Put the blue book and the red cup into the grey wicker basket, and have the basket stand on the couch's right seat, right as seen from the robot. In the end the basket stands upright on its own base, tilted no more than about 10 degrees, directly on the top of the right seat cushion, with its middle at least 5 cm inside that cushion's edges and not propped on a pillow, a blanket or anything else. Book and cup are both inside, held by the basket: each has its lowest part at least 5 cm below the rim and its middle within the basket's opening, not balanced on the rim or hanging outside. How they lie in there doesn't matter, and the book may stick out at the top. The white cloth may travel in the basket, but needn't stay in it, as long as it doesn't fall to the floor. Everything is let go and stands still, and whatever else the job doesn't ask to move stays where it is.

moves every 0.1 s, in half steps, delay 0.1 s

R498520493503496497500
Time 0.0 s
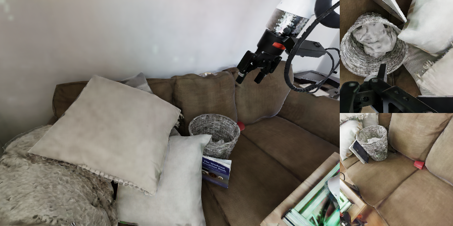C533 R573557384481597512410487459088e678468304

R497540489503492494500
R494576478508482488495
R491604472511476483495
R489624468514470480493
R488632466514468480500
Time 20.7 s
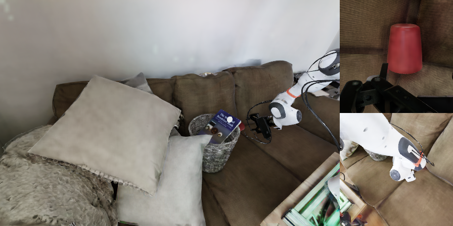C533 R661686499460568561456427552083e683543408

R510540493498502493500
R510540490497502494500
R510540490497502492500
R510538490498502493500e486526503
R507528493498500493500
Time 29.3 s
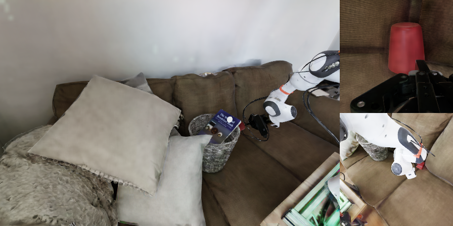C533 R660687502466573559456432559000e675544410

hold
hold
hold
R500506500501500501540
R500514503504500501540
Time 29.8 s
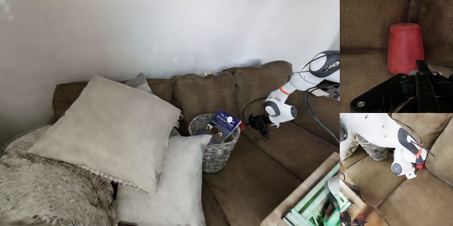C533 R660687502466573559456432558003e675545410

R499524507507498501540
R499534513510498501540
R502540518513500501540
R504544523514500502540
R505548524516500501540
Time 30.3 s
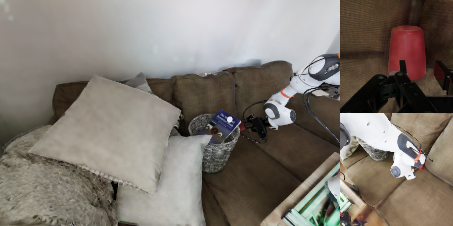C533 R658691502464570562457428555047e676549410

R505548527514500500532
R500546533510500498522
R493544540507500498512
R486542547
R477542547
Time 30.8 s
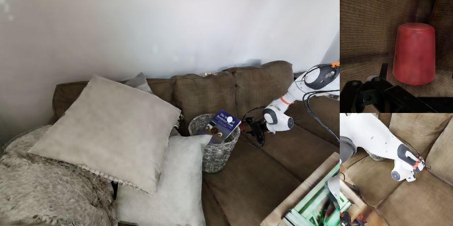C533 R659698506463565567458424550084e676558408

R475542545499498499494
R476542540497498497494
R481538535496498496493
R484534532496498496500e445574476
R487528526496500496500e450564478
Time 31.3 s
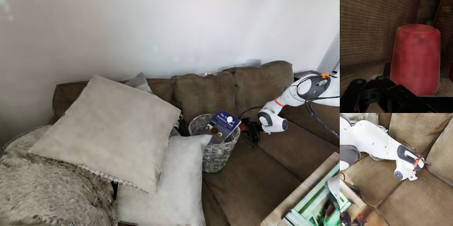C533 R656703512462563568459423548076e671569406

R487524523496498496500
R484516520
R486512517
R490510513
R492508512
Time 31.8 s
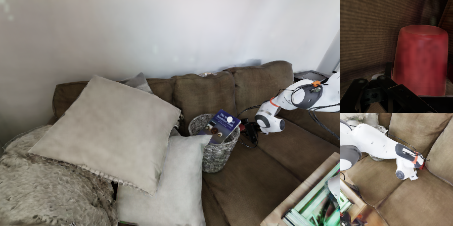C533 R655706514462563568458423548075e667576404

R492506509496500496500
R492506506496498496500
R490504505496498496500
R490504505496498496500
R490504505
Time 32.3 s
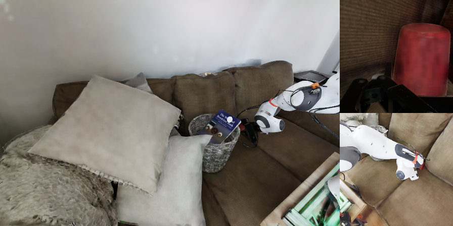C533 R655706515463563568457423548075e667578403

R492504503
R496502502
R501504499
R501504499
R503504497
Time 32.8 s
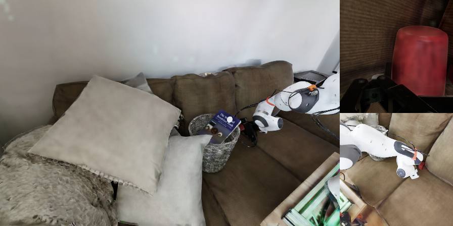C533 R654706516464565567456425549075e665579403

R501504496
R501504496
R501502496
R501502496499500501460
R503502497500500500460
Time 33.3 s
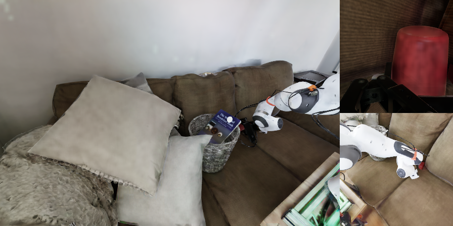C533 R654707516464565567456425549073e665579402

R501498499500500500460
R501498499500500500460
R501498501500500500460
R501498501500500500460
hold
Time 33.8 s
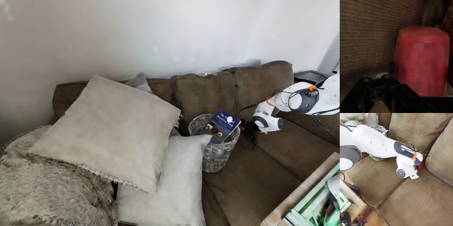C533 R654707516463565567457425550067e665579403

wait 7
R505492494
R508486488
R515472473
R523460458
R532438437
R538420418
R531394400491500497490
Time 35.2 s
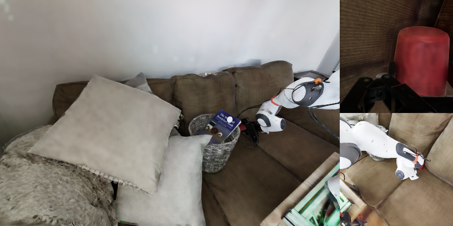C533 R656703513463563568458423548067e668570406

R519370386487500496490
R487344389483498495490e507264513
R460328394480496495490e484264496
R443322397476496494490
R437324397474498492490
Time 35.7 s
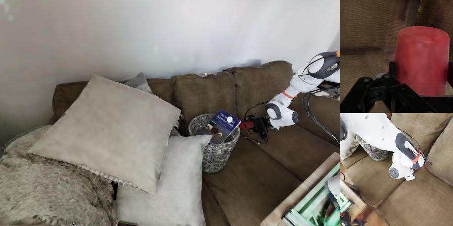C533 R658682499464569562456428554067e673539409

R439328399473500491490
R443332400473500491490
R447336401473500491490
R450340404473500494490
R452342405473500494490
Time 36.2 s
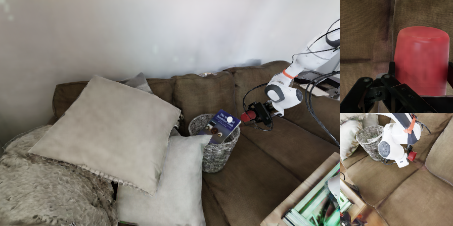C533 R647658489467579552453439564067e669513403

R456344407476500494490e504364414
R459362409477500495490e514380415
R471394420483502495490
R474414426484502493490
R478430427484502493490
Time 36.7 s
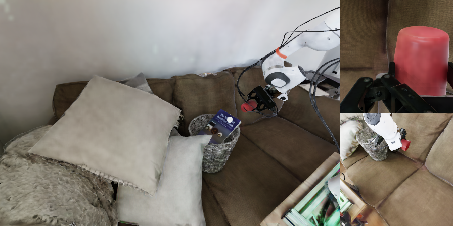C533 R637634479468586541451448570067e670494392

R466430422481502494490e432410409
R467436425483502495490
R446420414481502494490
R460430426486504498490
R444428417481504496490
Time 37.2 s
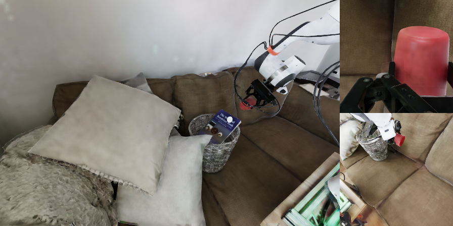C533 R629625471471590533449457574067e661484382

R428428407479504496490
R408434400474504495490
R389438393474504495490
R381450391474504495490
R383460393474504495490
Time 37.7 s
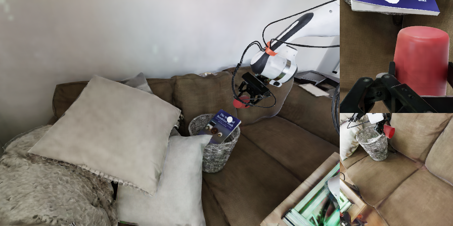C533 R611616458475595521447469579067e651476369

R387472399474504495490
R388478403474506495490
R387488407474504495490
R383494414474504495490
R380506420474504495490
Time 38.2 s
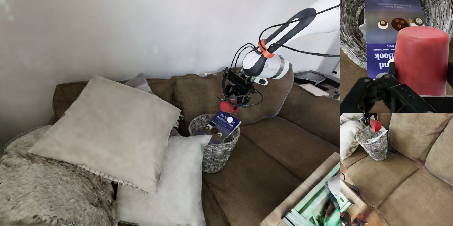C533 R587614440478597506447483583067e644474362

R377520423474504495490
R389530434477504495490
R401536445480502495490
R424532459483502495490
R440524471486502495490
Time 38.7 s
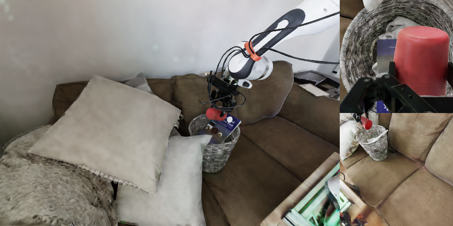C533 R567617426481598494447494585067e637477362

R457514482489502498490
R467506485491502497490
R478498488493502499490
R484494491493502499490
R488492492
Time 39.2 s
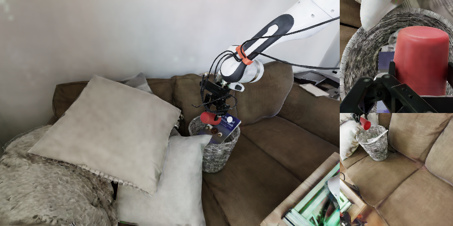C533 R561621424482598491447499585067e632480365

R490492490
R491492492
R491494492
R493494493
R494496495
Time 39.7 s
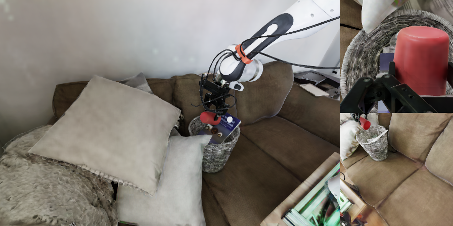C533 R561620423483598489448500585067e632480365

R496498496
hold
hold
hold
hold
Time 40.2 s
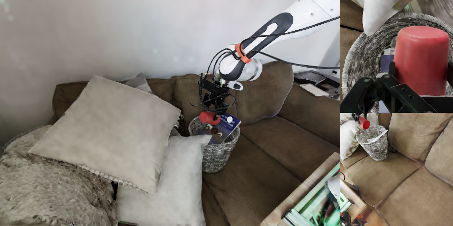C533 R560620422483598488448501585067e632481365

R500520500
R500542500
R499580501
R496612504
R492636509
R489648509504496504490
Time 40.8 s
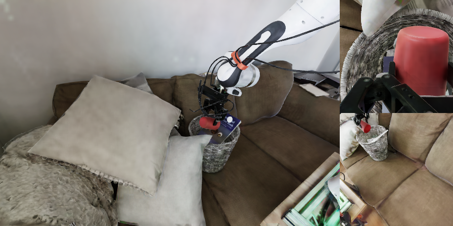C533 R561630421484598487450503586067e629485368

R486630509504496504490
R485606510504496504490
R483572512506496505490
R483548515504496507490
R485528513504496507490
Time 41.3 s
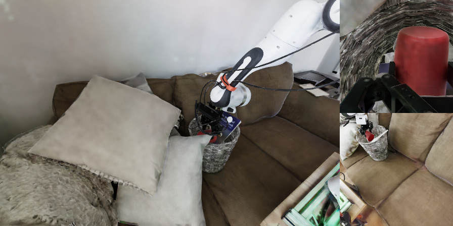C533 R561652421485598487450504586067e620498377

R486518512504496507490
R490510510504496507490
R492508509504494507490
R495508509504494507517
R497506509503496506517
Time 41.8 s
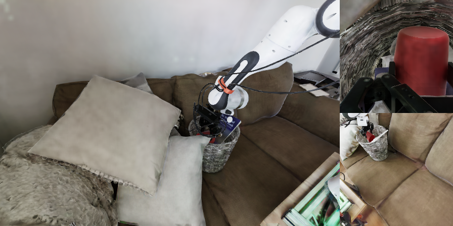C533 R560654421484598487450503586067e619501378

R497506509504496504517
R499504507504496504511
R497504509504496504500
R497502506503496506500
hold
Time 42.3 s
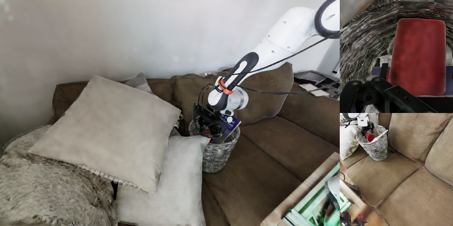C533 R559655422484598488448502586084e619501379

hold
hold
hold
R501498496
R501498496
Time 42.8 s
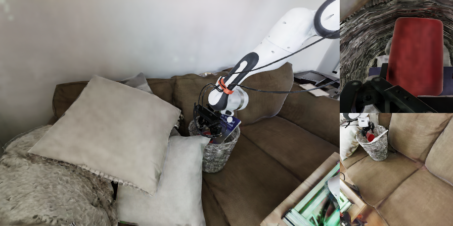C533 R559655423482598488448500585084e620502380

R503500497
R504500498
R504500498
R504498498
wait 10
R503476500501500499500
R503454500501500496500
R506412500504500493500
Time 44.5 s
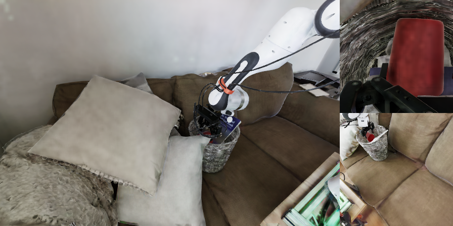C533 R559654423482598489448500585084e620500378

R508378497505498489500
R522358482507498484500
R537350469508498483500
R573382443506498481489
R602416423508500480489
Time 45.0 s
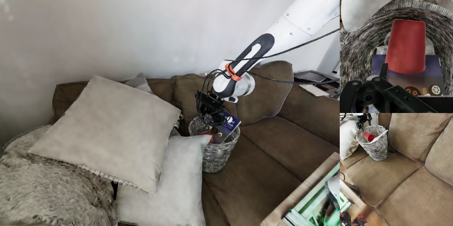C533 R561631423486599494445497583081e625486367

R624464408508500480484
R633494400506500481492
R616508412508500486489
R601512425510500490495
R573506445508502491494
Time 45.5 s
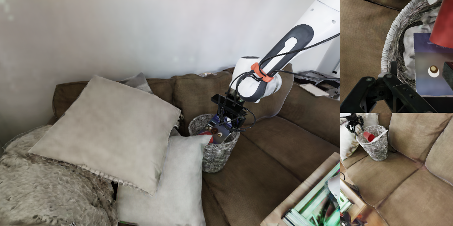C533 R581628408496600497443500582061e633476356

R554500460508502494500
R532496475506502497500
R519494485
R508494494
R501494501
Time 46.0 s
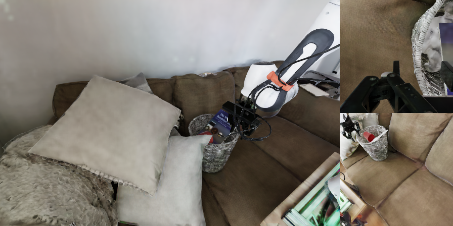C533 R591630400498600499443500582057e637473352

R496494504
R495494506
R495494506
R495494506
R494496503
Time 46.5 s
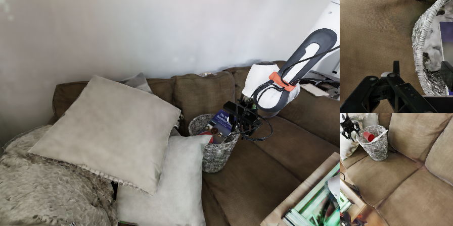C533 R591630401499600500443499582057e638472352

R497498503
hold
hold
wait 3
R499512501504500501500
R499524501507500504500
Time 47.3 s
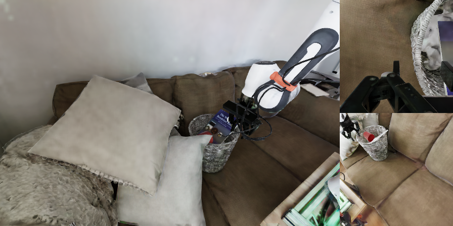C533 R591629401499600501444498583057e637472352

R499546501513500507500
R501568499516500509500
R503582497514500508500
R501590496509502505500
R500580500
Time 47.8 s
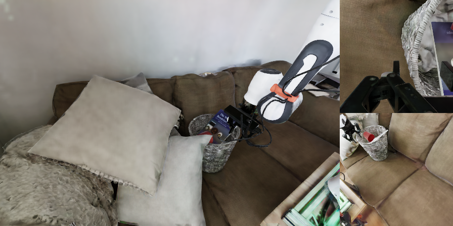C533 R590635402493599510443488581057e633475355

R499568507
R496550510
R493538513
R493528510
R495522509
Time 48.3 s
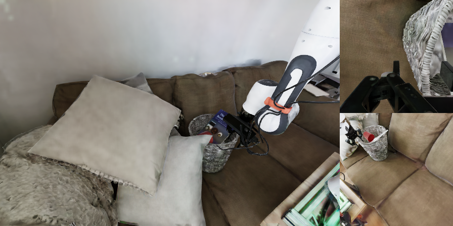C533 R591644401493599511444487582057e626482360

R496518504499502501460
R497516503499500501460
R497516503499500501460
R499514504499502501460
R500514506500500500467
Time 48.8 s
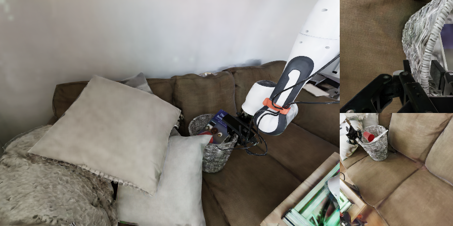C533 R590645402492599511444487582028e625483361

R502510504500498500477
R501506501500498500488
R501506501500498500489
R500506500500498500489
R500506500500498500489
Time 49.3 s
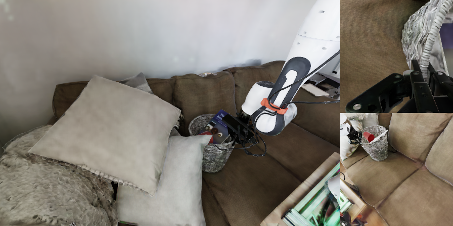C533 R590646402492599511445486582011e625483362

R500506500
R500506500
R500506500
R500506500
R500506500
R500506500
R501506501
R501506501
R501504501
R500504500
R500504500
R500504500
R501492501
R501478501
R504462504
R507448504
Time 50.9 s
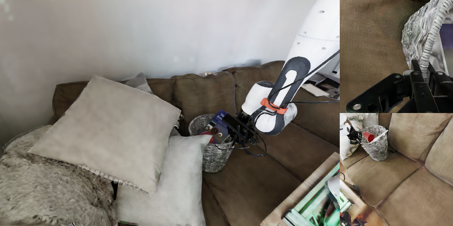C533 R590645402492599511445486582011e626483362

R520432511
R532416516
R550402525
R565390533
R585394547504510504490
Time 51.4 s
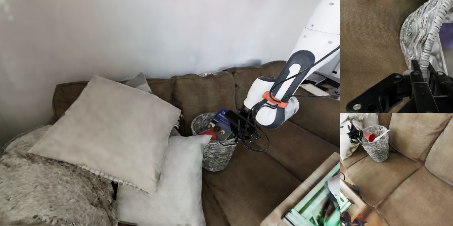C533 R595641406494599510444489582011e630480361

R604404559504520504490
R618418567504526504490
R622430568503528506490
R621438570504528507490
R618440570504528507490
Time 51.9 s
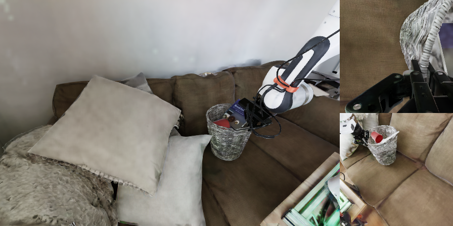C533 R616633419497599512456488589011e641474359

R615442570504528507490
R613442570504530507490
R610444573504530507490
R609446577506530508490
R611450577507530507490
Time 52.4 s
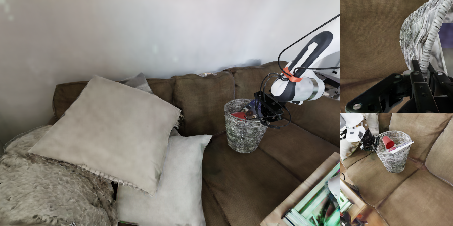C533 R641630431499599513474487596011e650473363

R614454577507528507490
R618460576506528505490
R621468575506530505490
R624474575507530504490
R624480575506530503490
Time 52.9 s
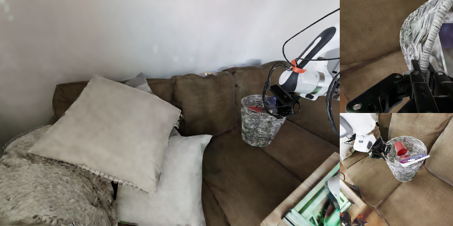C533 R665627442500599515494485599011e657474367

R625482574506528503490
R628484574506528503490
R630484575506530503490
R634484576507530501490
R621490573509528503490
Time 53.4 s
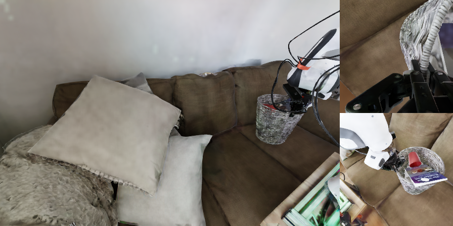C533 R690630451503599515513485598011e663478376

R608498569509526503490
R578514560506518503490
R551528551506510503490
R524532545506504503490
R508532541507500501490
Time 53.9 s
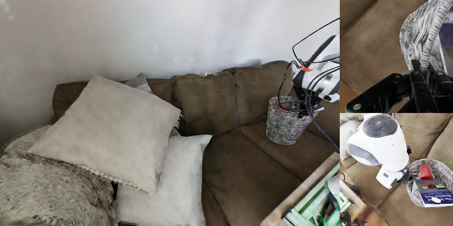C533 R708636457505599515526485595011e669486385

R505518538508500500490
R505508538510500498490
R507502539508500497490
R507510542508498497490
R507512542507498496490
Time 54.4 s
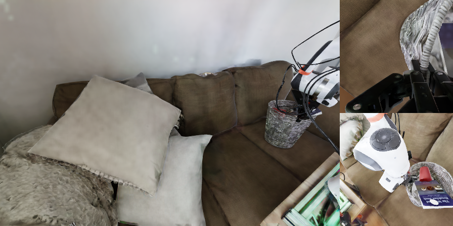C533 R709642457503599514528485595011e672490388

R507516542508498494490
R508516544508498494490
R508516544508498494490
R510516545507498496490
R511514546505498494490
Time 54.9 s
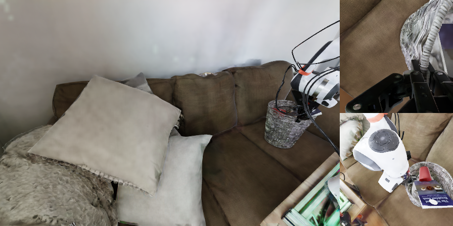C533 R708643456502599515528485595011e672490388

R511514546505498494490
R511514546505498494490e506526522
R511514546505498494490
R511514546505498494490
R511514546505498494490
R511514546507498493490
